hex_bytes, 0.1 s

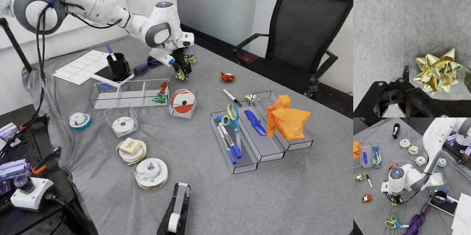R -7 582 954, 16 98 13, -61 0 79, 72. Camera 602, -4 67 74, 100 6 0

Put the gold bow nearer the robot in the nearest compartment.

80A7FF7F98008008002E2
